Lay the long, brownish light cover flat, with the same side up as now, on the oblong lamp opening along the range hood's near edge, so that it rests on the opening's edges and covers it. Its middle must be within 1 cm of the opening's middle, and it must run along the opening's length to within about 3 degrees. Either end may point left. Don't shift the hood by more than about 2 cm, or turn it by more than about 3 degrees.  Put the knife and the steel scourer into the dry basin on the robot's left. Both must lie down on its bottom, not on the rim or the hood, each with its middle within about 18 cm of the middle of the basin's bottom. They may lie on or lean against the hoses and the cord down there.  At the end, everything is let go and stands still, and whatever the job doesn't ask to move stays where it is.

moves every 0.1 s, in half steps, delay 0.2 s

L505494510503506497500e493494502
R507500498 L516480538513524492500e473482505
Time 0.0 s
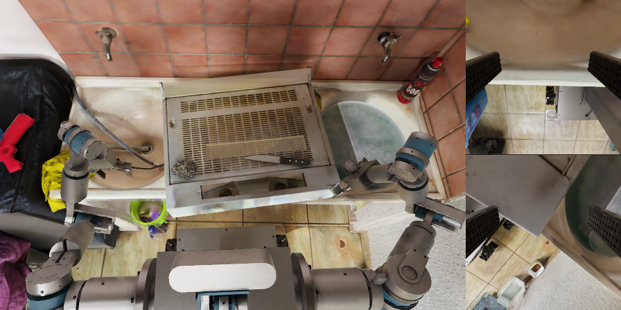C567 R597744333495596527575485565092e646719302 L396768339501600499600499505092e379737296

R507500498 L531456567526546488500e450464510
L548432579535562485500e433446510
L564412576538570482500e423434506
L576398559540572483500e420426503
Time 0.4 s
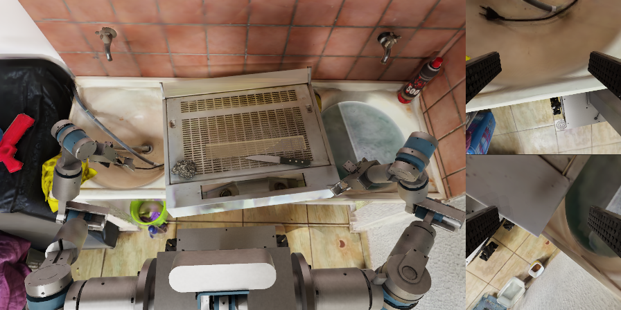C567 R597744333495596527575485565092e646719302 L402760349510599511598493479092e373731297

L578394537538568484500e423426496
L573404516533560486500e433432491
L558422504526544488500e449448488
L532454499515526493500e470470489
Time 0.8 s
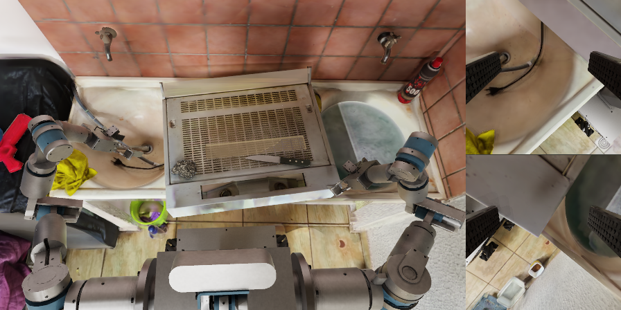C567 R597744333495596527575485565092e646719302 L418739360532590528572495431092e358717298

L511484500506510496500e487490493
hold
hold
hold
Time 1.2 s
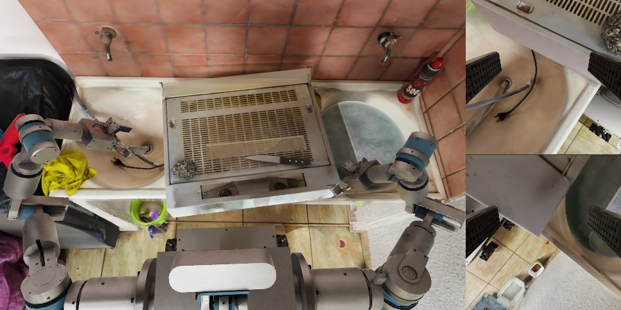C567 R597744333495596527575485565092e646719302 L424730360541586530560500420092e352711297

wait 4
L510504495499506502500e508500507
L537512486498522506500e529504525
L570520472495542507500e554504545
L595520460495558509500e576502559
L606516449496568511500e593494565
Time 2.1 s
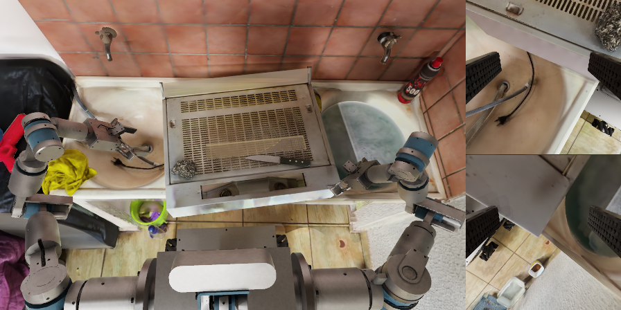C567 R597744333495596527575485565092e646719302 L429732358543587525549501413092e356711300

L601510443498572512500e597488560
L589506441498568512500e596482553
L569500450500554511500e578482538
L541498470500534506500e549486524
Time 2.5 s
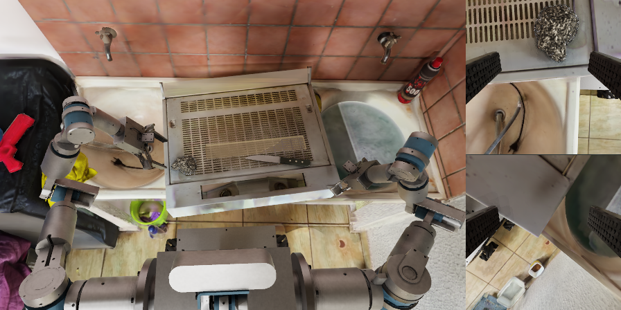C567 R597744333495596527575485565092e646719302 L450736348541591501500501400092e374710312

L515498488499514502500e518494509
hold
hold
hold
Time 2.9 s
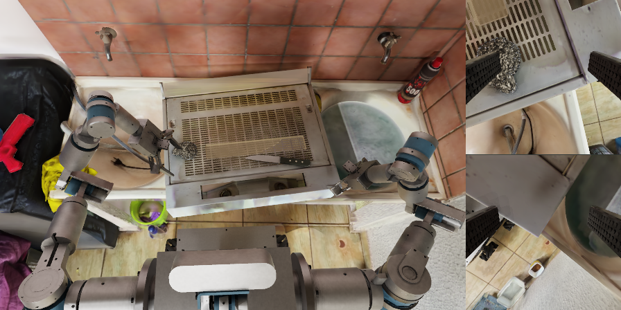C567 R597744333495596527575485565092e646719302 L457736342537593492479500402092e383708317

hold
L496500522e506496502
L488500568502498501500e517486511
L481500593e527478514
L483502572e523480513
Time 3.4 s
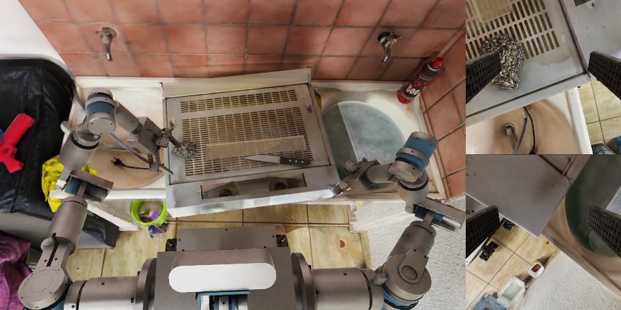C567 R597744333495596527575485565092e646719302 L456736346536593492479500402092e384707317

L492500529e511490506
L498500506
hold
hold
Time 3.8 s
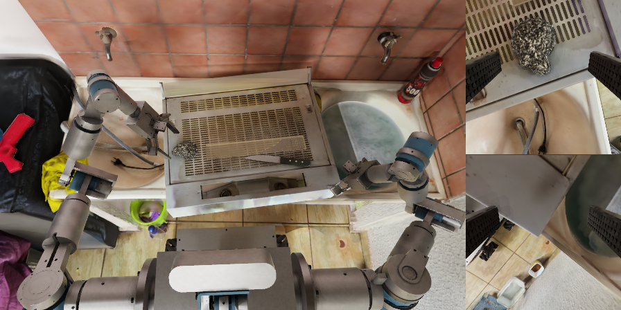C567 R597744333495596527575485565092e646719302 L453737358536593493480500402092e388704319

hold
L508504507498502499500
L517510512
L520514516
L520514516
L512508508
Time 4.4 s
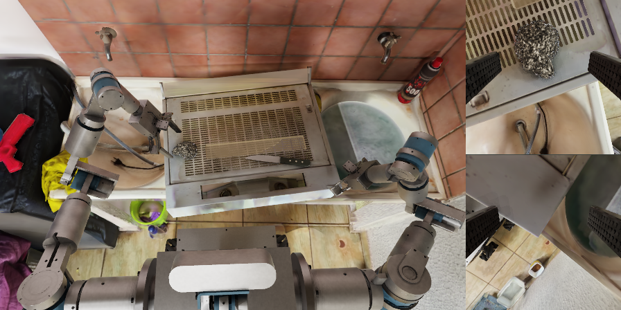C567 R597744333495596527575485565092e646719302 L455738359536593492479500402092e389704319

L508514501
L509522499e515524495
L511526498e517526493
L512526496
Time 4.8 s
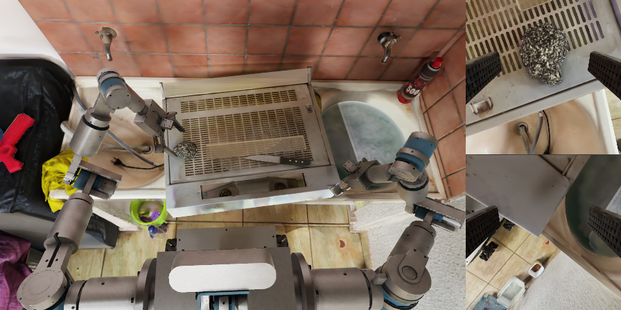C567 R597744333495596527575485565092e646719302 L458740361536593492479500402092e391705320

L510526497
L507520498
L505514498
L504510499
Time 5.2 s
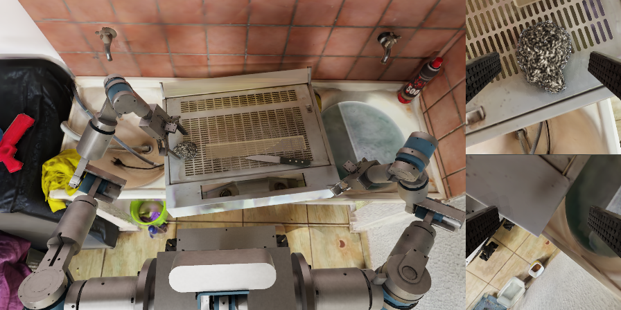C567 R597744333495596527575485565092e646719302 L460746361536593492480499402092e393709318

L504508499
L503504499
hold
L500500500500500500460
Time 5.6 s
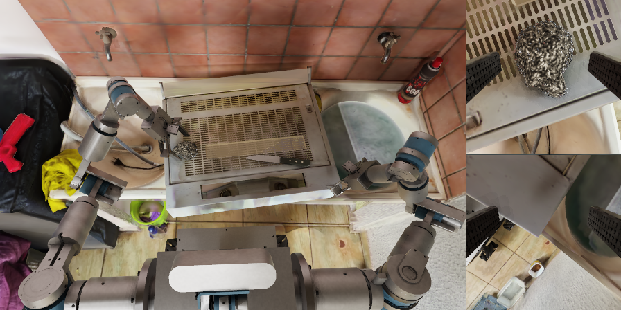C567 R597744333495596527575485565092e646719302 L461748360536593492479499402092e393710318

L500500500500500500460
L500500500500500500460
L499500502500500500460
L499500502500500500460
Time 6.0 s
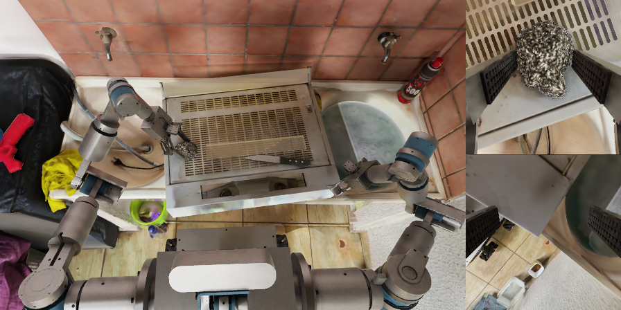C567 R597744333495596527575485565092e646719302 L461748360536593492479499402057e393710318

L500500500500500500460
L500500500500500500460
hold
hold
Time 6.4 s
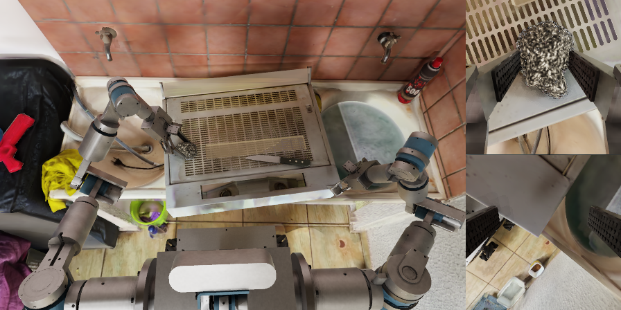C567 R597744333495596527575485565092e646719302 L461748360536593492479500402053e393710318

L500488500
L500476500
L496472501
L489474502
L486476503
L488476504e507490505
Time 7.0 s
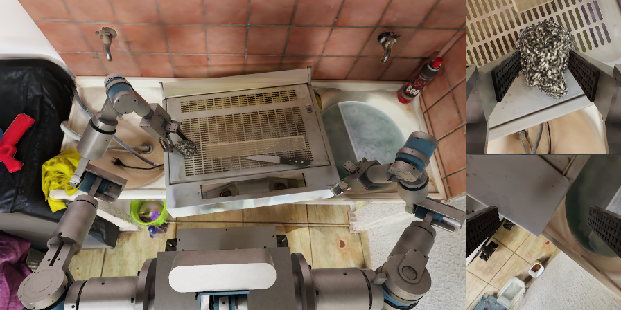C567 R597744333495596527575485565092e646719302 L461743360536593492479500402052e394708319

L489476502e509490503
L489474502
L486474503
L491484501
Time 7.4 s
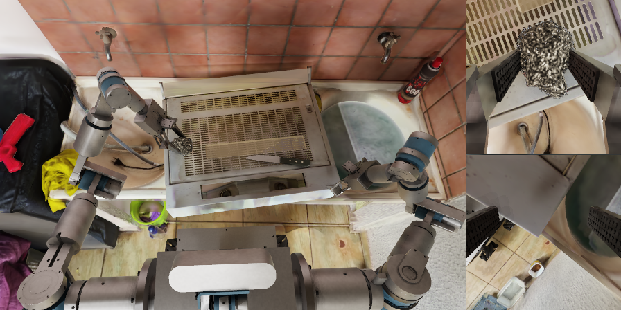C567 R597744333495596527575485565092e646719302 L458738361536593492479500402052e394705320

L497494501
hold
hold
hold
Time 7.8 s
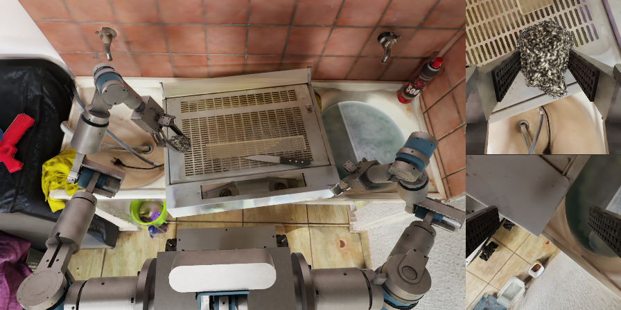C567 R597744333495596527575485565092e646719302 L457735361536593492479500402052e393703320

L489500500497496501490e492500499
L456504503496482505490e469500493
L417508506493464508490e437504486
L385512506492452512490e417502477
L372510501491446514490e409498469
L369508493491444514490e408494465
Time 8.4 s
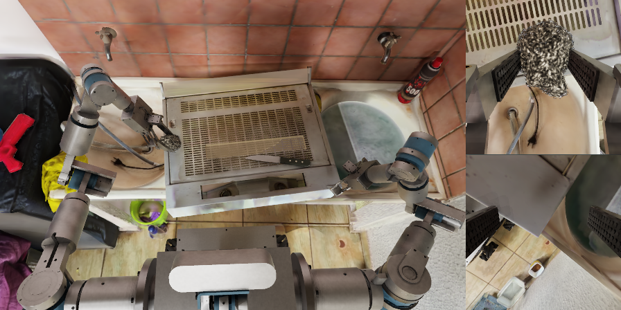C567 R597744333495596527575485565092e646719302 L444736362534594495498495400052e385703318

L379506486493450514490e417492464
L404504485494460511490e435490468
L442502490497476508490e459494479
L476502496499492504490e486496493
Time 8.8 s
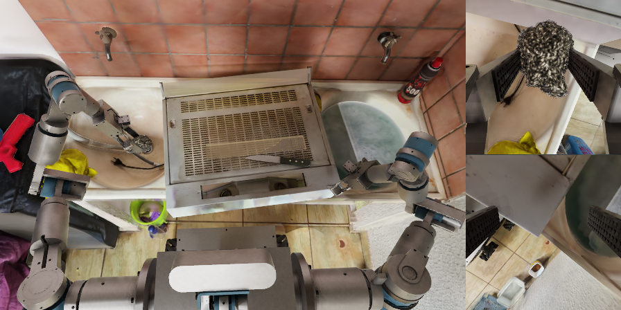C567 R597744333495596527575485565092e646719302 L419738361525597501538491408052e368702312

L496500499
hold
hold
hold
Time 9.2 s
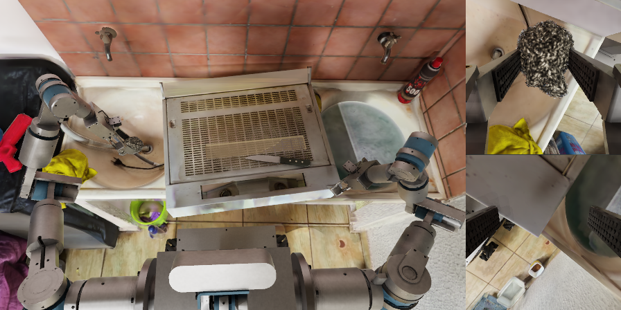C567 R597744333495596527575485565092e646719302 L413738360522597501545491411052e363701310

L499510502498496499490e497502497
L499536508496484501490e494508494
L498570516490468505490e491516490
L494604521487456508490e488520487
L486632521486448510490e483524481
L476652515487442512490e482528479
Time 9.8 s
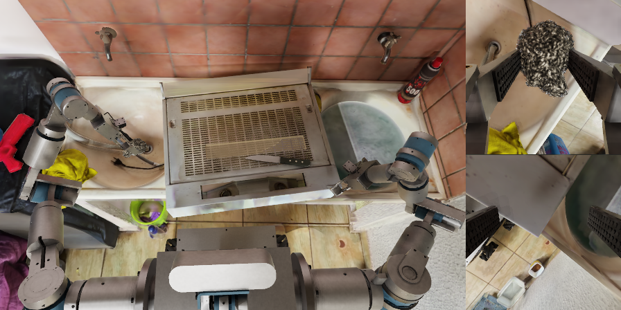C567 R597744333495596527575485565092e646719302 L414748362521598500559488420052e362703308

L462670505486440516490e483530477
L453676494488444517490e483528477
L447670481491448518490e483528475
L447652475496456518490e485526476
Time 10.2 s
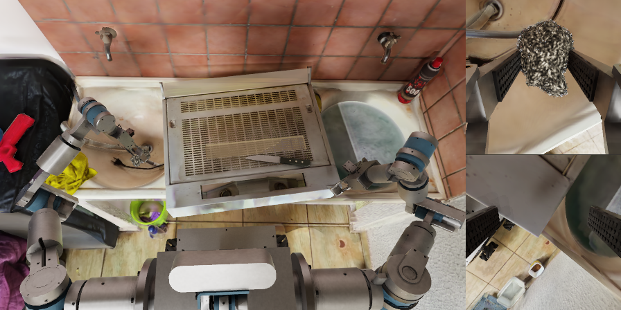C567 R597744333495596527575485565092e646719302 L409782365512599497588488455052e359709304

L448630468496464516490e487520478
L459594472499474510490e491514484
L473556480498486506490e495510490
L490520492e501504498
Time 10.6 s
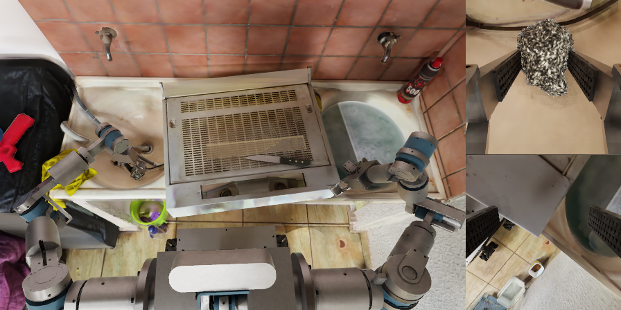C567 R597744333495596527575485565092e646719302 L398812359501600496599498486051e356714299

hold
hold
hold
hold
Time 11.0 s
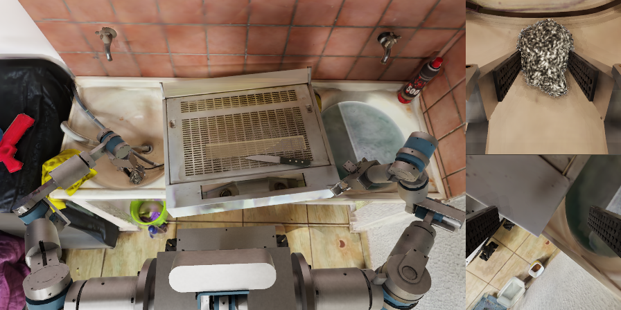C567 R597744333495596527575485565092e646719302 L396817357500600495599500490051e355716298

L500512506
L500522511
L502526511e525538496
L500526513e528544493
L502522507
L501518509499500502460
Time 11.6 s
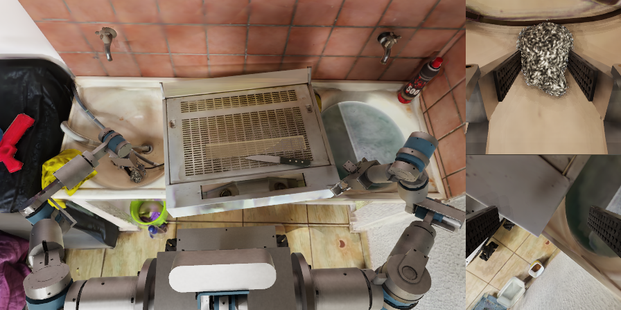C567 R597744333495596527575485565092e646719302 L395821361500600495599500490048e358719298

L500514513502500501460
L502514513500500500460e522522499
L500514511e525522501
L502510505
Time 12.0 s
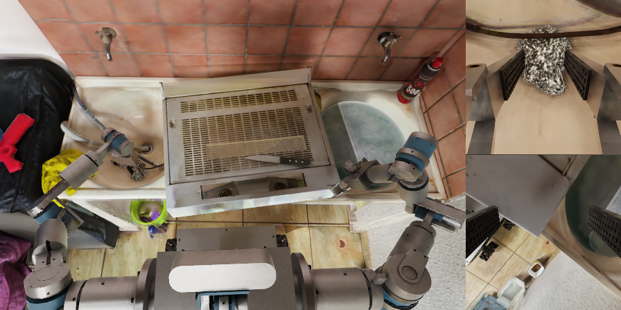C567 R597744333495596527575485565092e646719302 L395824363499600496600500490045e361722299

L500504500500500500460
L501502498500500500460
L501502498500500500534
L501502498500500500534
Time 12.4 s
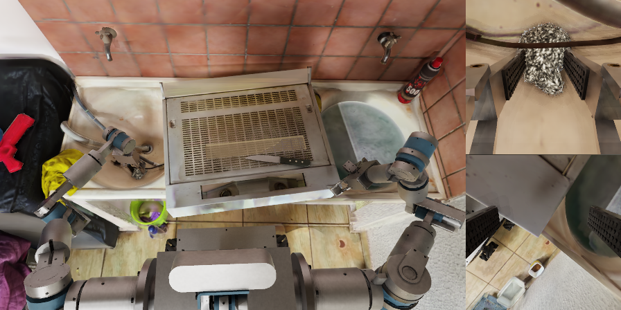C567 R597744333495596527575485565092e646719302 L395825365499600496600501490043e364724299

L501502496500500500530
L501500498500500500511
hold
hold
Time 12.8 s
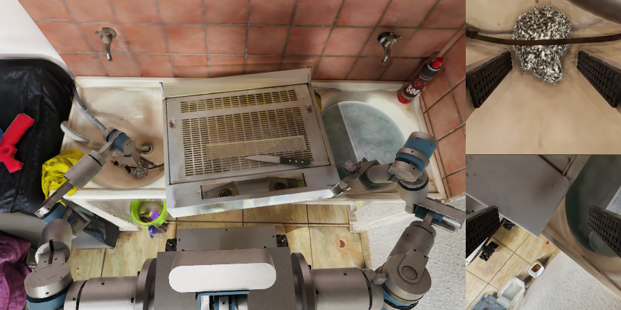C567 R597744333495596527575485565092e646719302 L395826364499600496600500490073e364725299

hold
L497488497
L498476493
L497474490
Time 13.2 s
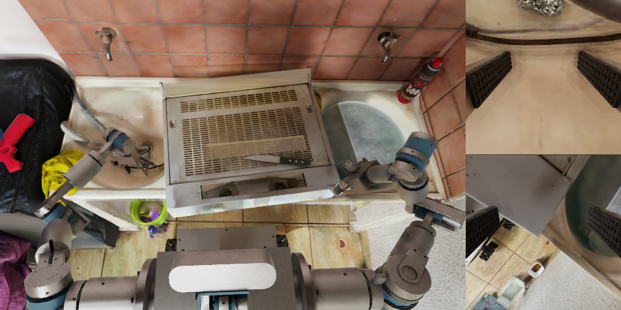C567 R597744333495596527575485565092e646719302 L395826364499600496600500490074e364725299

L497474490
L496474492
L498482495
L499494497
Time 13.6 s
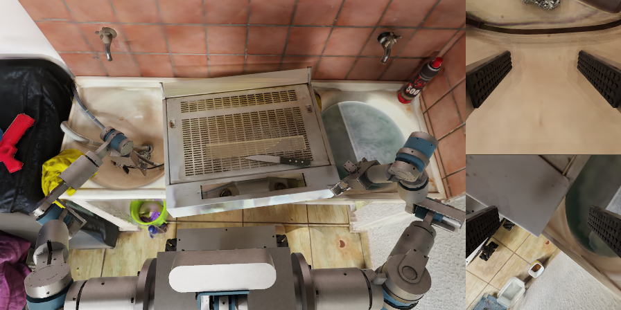C567 R597744333495596527575485565092e646719302 L395821362499600495599501490074e361723298

hold
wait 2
L506492502501502498500e498498499
L518474509502506488500e492494497
L536448517504512476500e484490492
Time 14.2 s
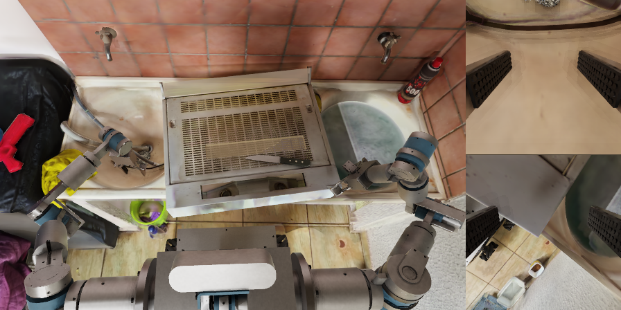C567 R597744333495596527575485565092e646719302 L395819361499600495599500490074e360723297

L553418525509518469500e478488490
L563386533517522464500e471484485
L566356536524528458500e466480482
L564328536531536456500e465478479
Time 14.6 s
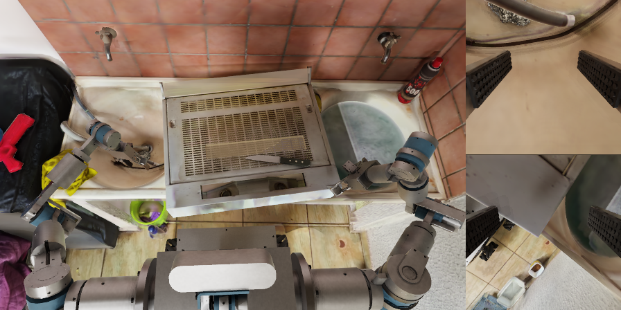C567 R597744333495596527575485565092e646719302 L404805365518598500596483478074e357721295

L559306532541538457500e466478477
L551292518548540462500e466480475
L540292502551542470500e470478477
L532292488554542473500e472478477
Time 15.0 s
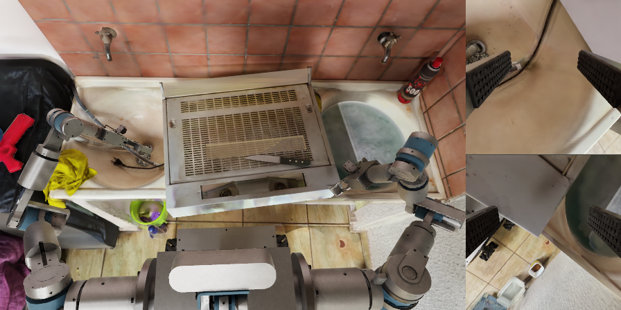C567 R597744333495596527575485565092e646719302 L417767372550586515576465446074e349716291

L525310473554538479500e474480478
L518338462550534486500e478484479
L512370462541528491500e483486483
L508406465532520494500e488490487
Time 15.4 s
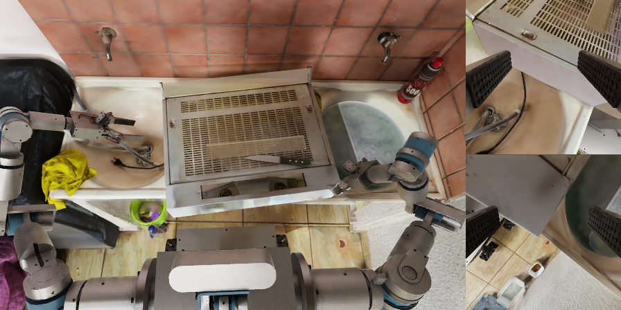C567 R597744333495596527575485565092e646719302 L423725369570566527549482415074e344712286

L504448478518510496500e493498491
L501484492507504498500e497500497
hold
hold
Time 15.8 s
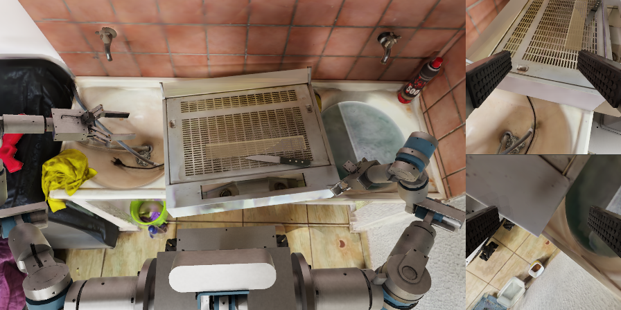C567 R597744333495596527575485565092e646719302 L425708363576557530537499407074e341710284

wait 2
L509502503e506500508
L533512516495502496500e519508524
L566526528490506492500e539516544
L604538537486508491500e561522562
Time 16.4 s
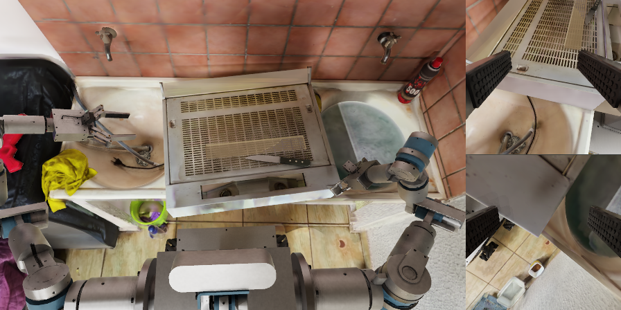C567 R597744333495596527575485565092e646719302 L426709363577557529536499407074e343711285

L641546538486512493500e583522577
L672552530486516497500e602516583
L702558513487520502500e620510586
L719554494490522505500e634498582
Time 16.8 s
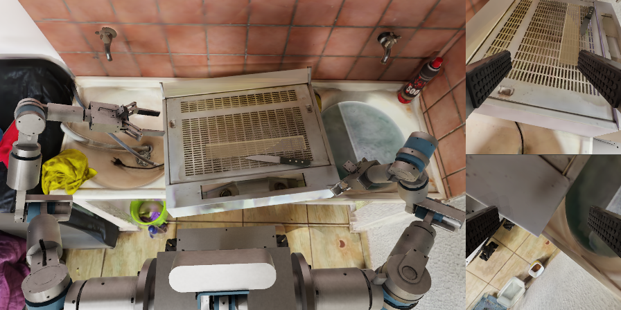C567 R597744333495596527575485565092e646719302 L451718370581556518529488405074e357715298

L732552475496524511500e647486576
L727546454503526516500e652474563
L715538441508526518500e651464548
L692530433515524518500e643458534
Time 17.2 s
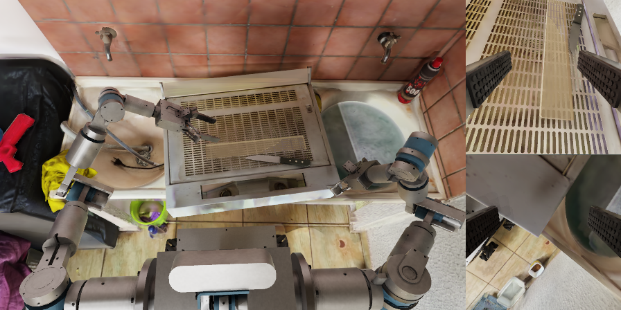C567 R597744333495596527575485565092e646719302 L497730368579561501515483403074e385714314

L662522433519522518500e625458519
L627518442518518515500e605460508
L590510456515512512500e576468502
L552504474508508507500e547480500
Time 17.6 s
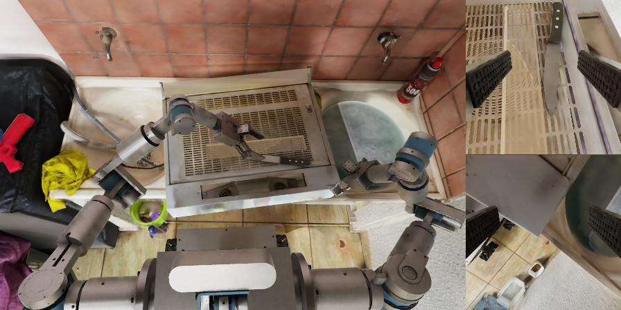C567 R597744333495596527575485565092e646719302 L535736355570571496500494400074e413706321

L519500488e517492500
L504500499
hold
hold
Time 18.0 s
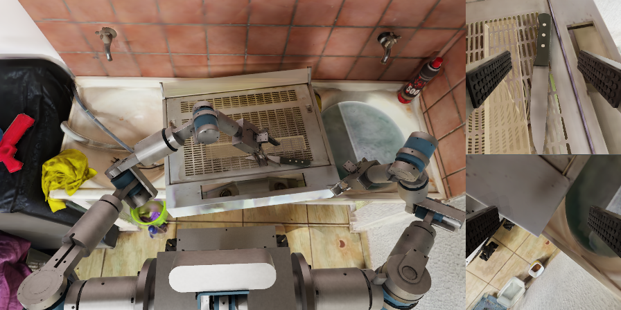C567 R597744333495596527575485565092e646719302 L545737350567574496495499400074e423702321

hold
hold
L508508501503502499461
L517518500503504499461
L519520500500504500472
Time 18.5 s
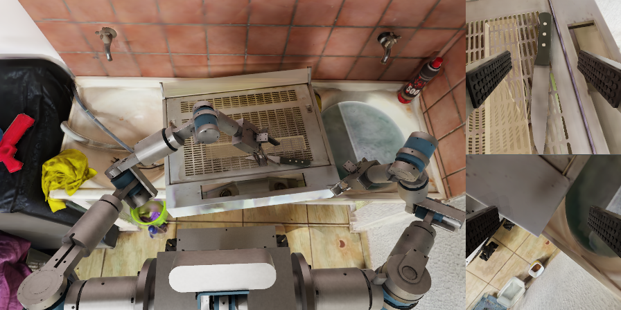C567 R597744333495596527575485565092e646719302 L545737351567574496495500400069e423702321

L519518500500504500492
L522520499
L522520499500504500500
L517514500
